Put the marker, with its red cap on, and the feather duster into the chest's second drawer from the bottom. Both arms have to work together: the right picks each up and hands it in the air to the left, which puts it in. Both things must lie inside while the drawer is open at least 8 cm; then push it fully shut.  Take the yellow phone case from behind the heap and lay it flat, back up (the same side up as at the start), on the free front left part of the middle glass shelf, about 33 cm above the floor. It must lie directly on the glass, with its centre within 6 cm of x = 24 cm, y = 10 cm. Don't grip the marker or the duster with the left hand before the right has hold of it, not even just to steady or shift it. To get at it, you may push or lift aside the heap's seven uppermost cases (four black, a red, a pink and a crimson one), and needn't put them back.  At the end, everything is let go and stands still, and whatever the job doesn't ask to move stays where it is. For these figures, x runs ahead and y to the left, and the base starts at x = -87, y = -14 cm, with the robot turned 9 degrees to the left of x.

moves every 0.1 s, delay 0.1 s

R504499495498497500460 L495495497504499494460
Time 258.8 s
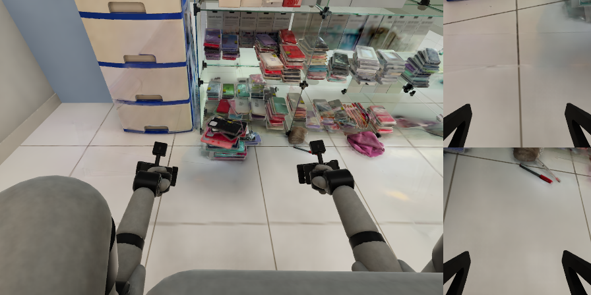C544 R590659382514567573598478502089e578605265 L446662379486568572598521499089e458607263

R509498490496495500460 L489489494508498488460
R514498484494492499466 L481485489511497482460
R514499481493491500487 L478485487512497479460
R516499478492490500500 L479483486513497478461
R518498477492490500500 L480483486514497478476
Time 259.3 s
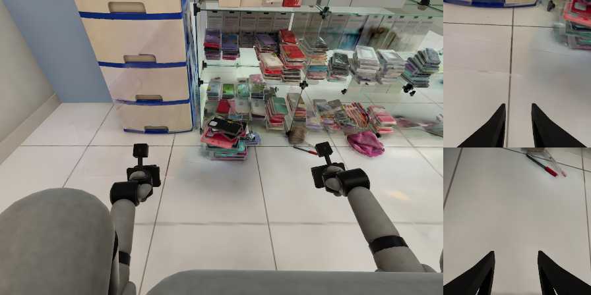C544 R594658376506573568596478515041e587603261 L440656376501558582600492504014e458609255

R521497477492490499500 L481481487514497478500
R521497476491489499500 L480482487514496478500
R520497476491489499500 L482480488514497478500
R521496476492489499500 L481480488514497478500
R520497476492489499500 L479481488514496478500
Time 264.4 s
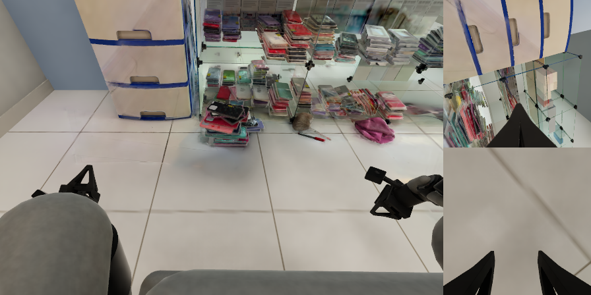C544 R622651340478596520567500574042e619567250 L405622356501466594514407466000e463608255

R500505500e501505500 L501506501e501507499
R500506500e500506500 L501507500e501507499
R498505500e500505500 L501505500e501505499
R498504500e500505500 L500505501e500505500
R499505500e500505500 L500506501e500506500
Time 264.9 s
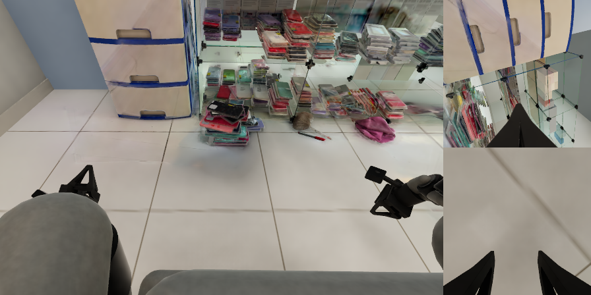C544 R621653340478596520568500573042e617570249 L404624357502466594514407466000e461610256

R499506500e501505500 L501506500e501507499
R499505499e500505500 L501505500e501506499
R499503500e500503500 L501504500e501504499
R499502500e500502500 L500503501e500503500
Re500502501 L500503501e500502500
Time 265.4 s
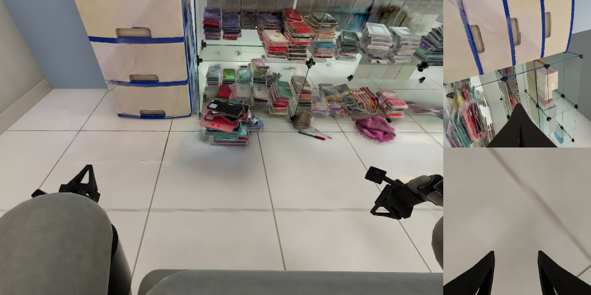C544 R621653339479596520568500573042e617570249 L404624357502466594514407466000e461610256

R499502500e500502500 L500503500e501503499
R498502500 L501503500
L500502501
hold
hold
L500502500
L500502500
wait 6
L501502500
B505500499
B510499500
B515499500
B518499500
B519498500
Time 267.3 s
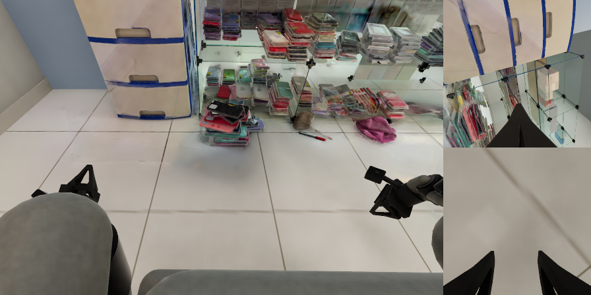C544 R620650341479596520568500573042e617567251 L404621359502466594514407466000e460608257

B519498501
B519498500
B519498500
B519498500
B520498500
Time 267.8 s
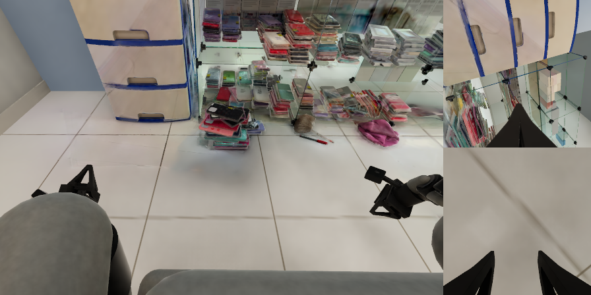C544 R620653341479596520568500574042e617570250 L403624358502466594514407466000e460610256

B520498501
B520498501
B519498500
B519497500
B519497500
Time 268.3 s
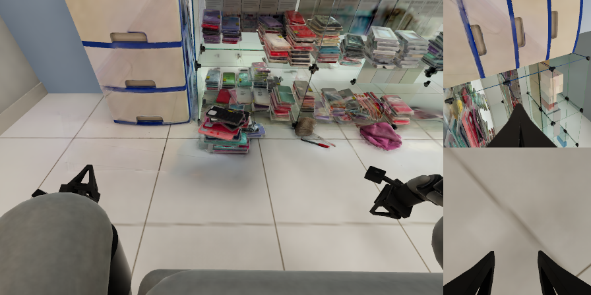C544 R626653339479596520567500574042e623570249 L409624356501466594514407466000e467611254

B519497500
B519498500
B519498501
B519498500
B520498500
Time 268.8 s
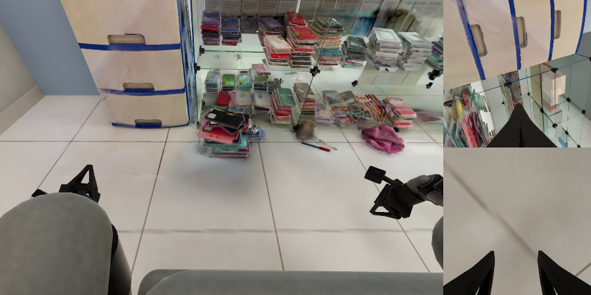C544 R624651340479596520568500573042e620568250 L408622359503466594513407466000e464608257

B520498500
B520498501
B519498501
B519497500
B519497500
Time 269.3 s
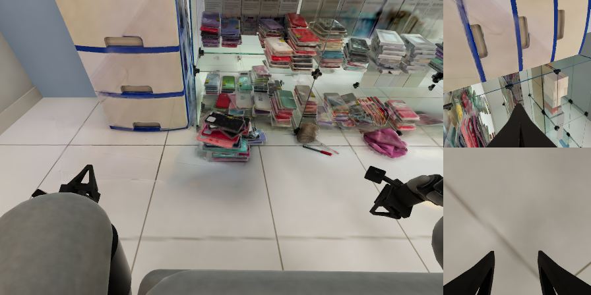C544 R624653340478596520567500574042e621569249 L407624356501466594514407466000e465610255

B519497500
B519498500
B519498500
B519498500
B520498501
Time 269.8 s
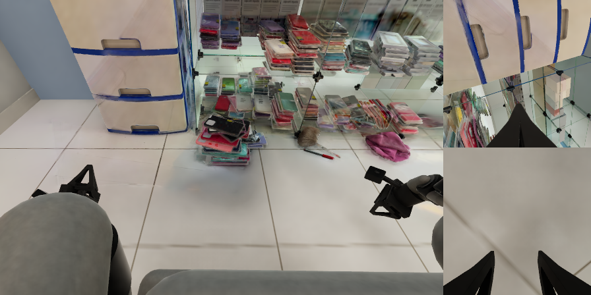C544 R620652339479596520568500573042e616568249 L403623358502466594513407466000e460609256

B520498501
B520498500
B519498500
B519497500
B519497500
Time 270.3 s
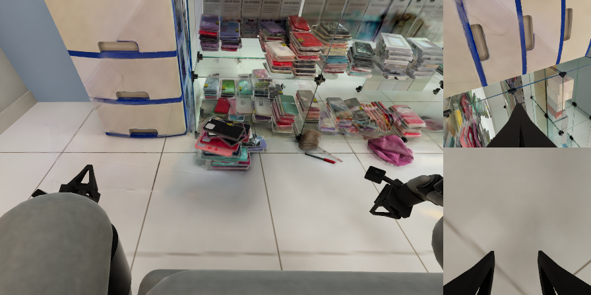C544 R622651340479596520569500573042e617568250 L405622360503466594513407466000e461609257

B519497501
B519498501
B519498500
B519498500
B520498501
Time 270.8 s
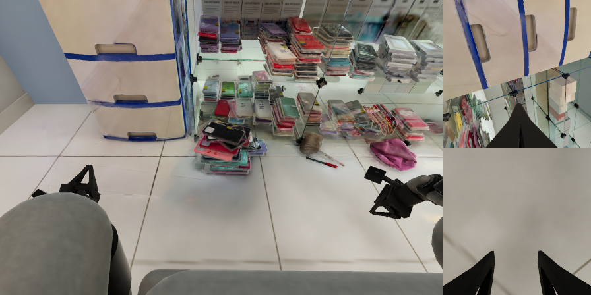C544 R619654342479596520568500574042e616571252 L403625360502466594514407466000e460611258

B520498501
B520498500
B519497500
B519497501
B519497501
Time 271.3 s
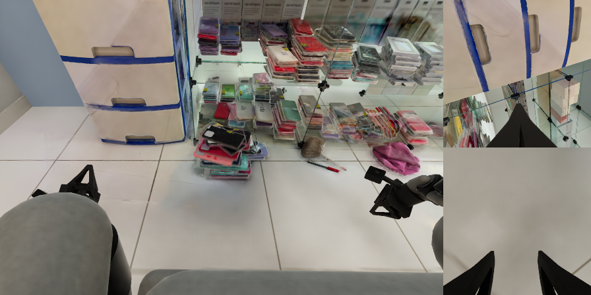C544 R622652339479596520568500574042e619568249 L406623356502466594514407466000e462609255

B519498501
B519498500
B519498500
B520498501
B520498501
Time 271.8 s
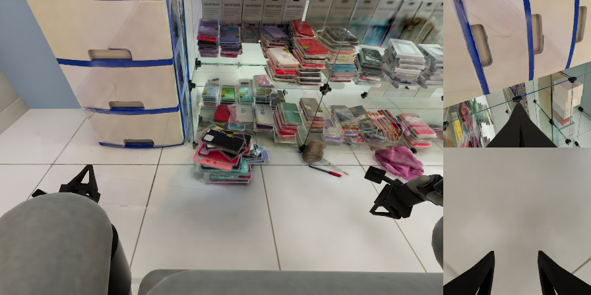C544 R623651341478596520567500574042e620568251 L406622356501466594514407466000e464609255

B520498500
B519498500
B519497501
B519497501
B519497500
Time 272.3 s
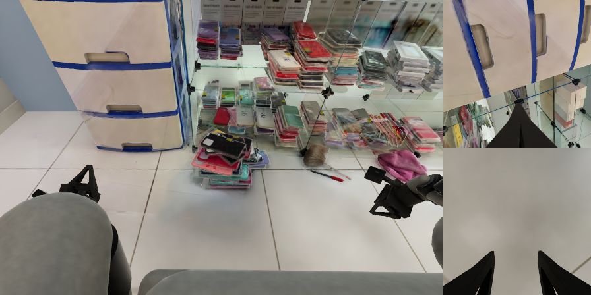C544 R623652339478596520567500574042e620569249 L406623354501466594514407466000e464609253

B519498500
B519498501
B519498501
B519498500
B520498500
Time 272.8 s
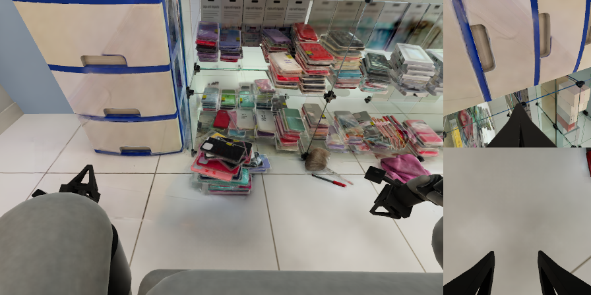C544 R618651338479596520568500573042e614568247 L402622356502466594514407466000e458608254

B520498501
B520498501
B520497500
B519497500
B519497501
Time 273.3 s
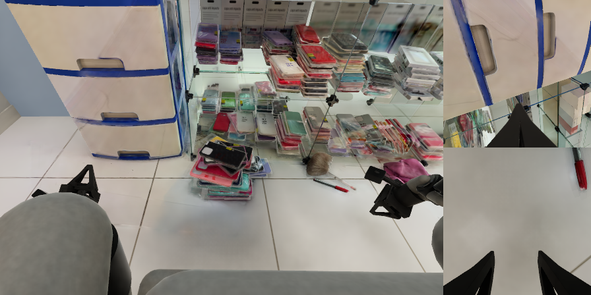C545 R622652338479596520568500573042e618568248 L406623357502466594514407466000e462609255

B519498501
B519498500
B519498500
B519498501
B519498501
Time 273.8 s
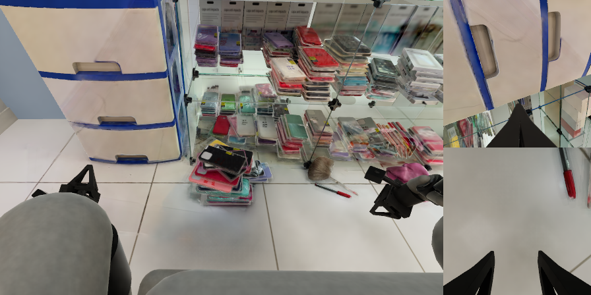C545 R621654339478596520567500574042e618571249 L405625355501466594514407466000e462611254

B519498500
B520498500
B520497501
B520497501
B519497500
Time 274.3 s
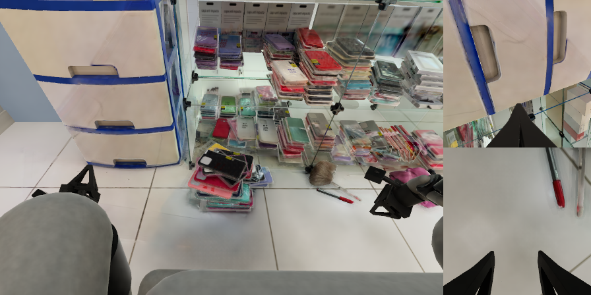C545 R624652339479596520568500574042e621569249 L408623356502466594514407466000e464609255

B519498500
B519498501
B519498501
B519498500
B519498500
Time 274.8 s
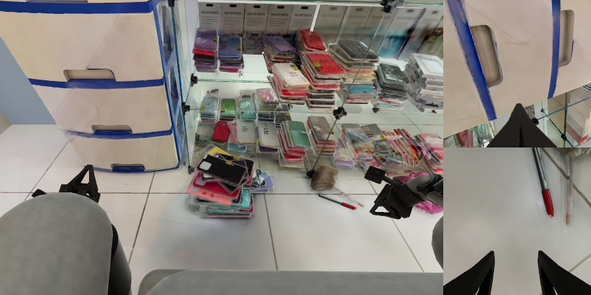C544 R621653340479596520568500573042e618570249 L405624358502466594514407466000e462611256

B519498501
B520497501
B520497500
B520497500
B519498501
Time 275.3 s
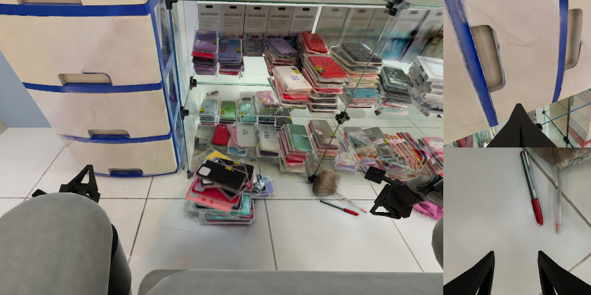C545 R619656341479596520568500574042e616572251 L402626358502466594514407466000e459613256

B519498501
B519498500
B519498500
B519498501
B519498501
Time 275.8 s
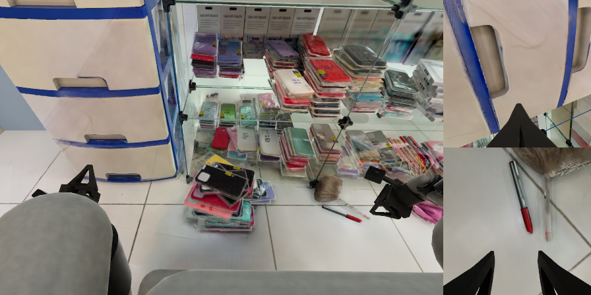C544 R620652340479596520568500574042e617568249 L404622357502466594514407466000e461609255

B519498500
B520497500
B520497501
B520497501
B514498500
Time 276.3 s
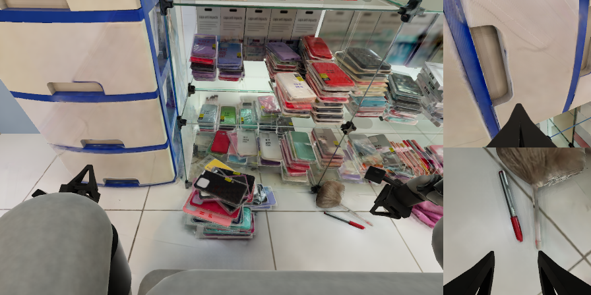C544 R625652345479596520567500574042e622569254 L408623361501466594514407466000e466609260

B509498500
hold
hold
hold
hold
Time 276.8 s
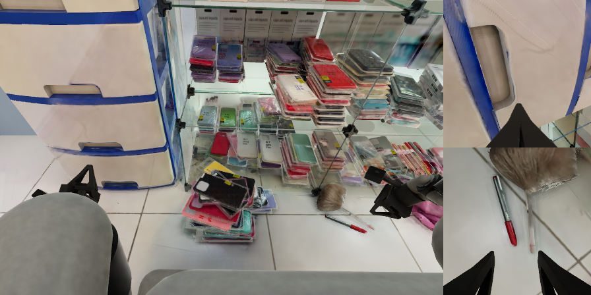C545 R619650335479596520569500572042e614567245 L403621356503466594513407466000e458607255

R496516500500495500491 L499502510
R491530501499491500491 L498502521501499499500
R486543500499488501494 L499502531
R484546503500486501500 L498497534
R487539505500487501500 L496497529
R488531505500490501500 L497497524
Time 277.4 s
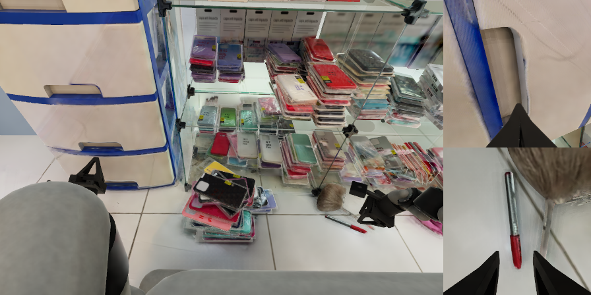C545 R614667335476596515554500584032e609574250 L403623367501466594512407466000e455604262

R494515505501495500500 L498499513
R497505503 L499499505
hold
R502501500 L499502500
R502501500 L499502499
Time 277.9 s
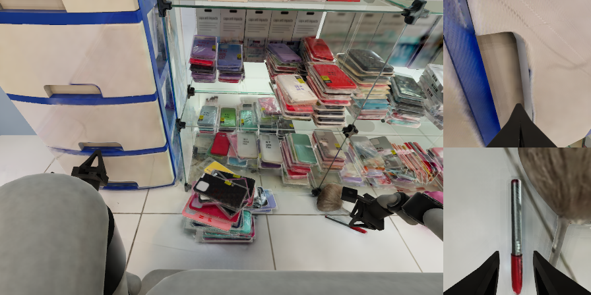C545 R612673336475596514548500587032e605579254 L403622372502465594512407465000e453602266

R502501499
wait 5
R498511501 L500501505
R497520502500499500500 L500501509
R494520501 L500499512
R492514501 L500497512
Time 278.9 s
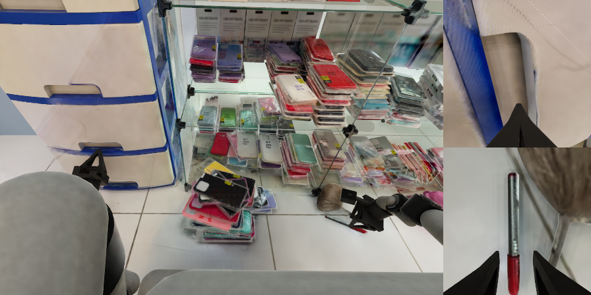C545 R612676336476596513547500588032e604580255 L403622374502466594512407466000e452601267

R496509503 L499498511
R499508504 L499499511
R498507502500500500468 L499499511
R497504502500500501468 L499498512
R499502501500500501482 L499492509
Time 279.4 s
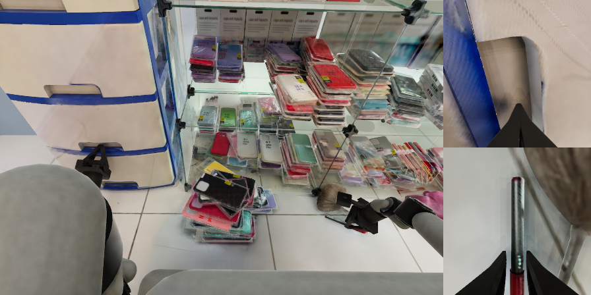C545 R611680337475596513547501588016e601582257 L403621379502466594512407466000e450598271

R499502500500501500489 L499487505
R499502500500501500489 L499486502
R499502500500500500489 L499490500
R496490495502500500490 L499488499
R493479490503499500490 L499485499
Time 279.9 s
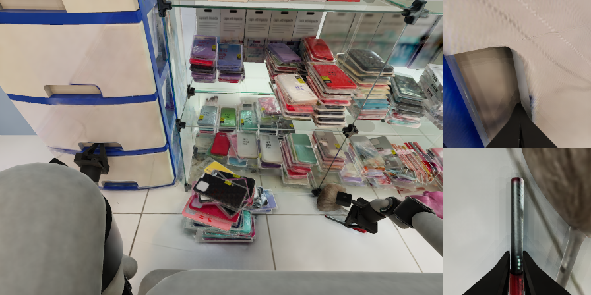C545 R610679337475596513547500588012e602582256 L403618381503468595514406468000e451598272

R486475483507497499490 L499481500503499499500
R483479478510497498490 L499477501504499499500
R467479482513496498490 L499478502505500499500
R457479488515495498490 L499478502506500499500
R447476501518493498490 L499478499507500499500
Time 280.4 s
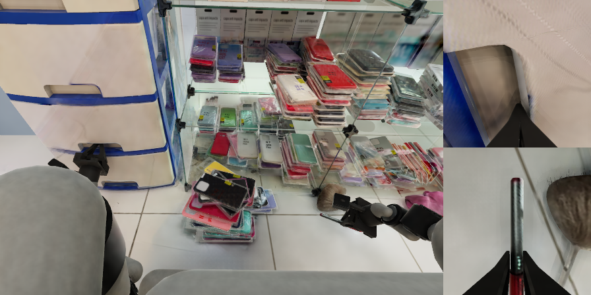C545 R598666332475592529541482590012e611574242 L403618380502472596514405472000e453600270

R445476508519493498490 L499478495507500499500
R445475515519493498490 L499478488507500500500
R445475519520493498490 L499478483506500500500
R443474522520493498490 L499478474507501500500
R443471525521493499490 L499478469507501499500
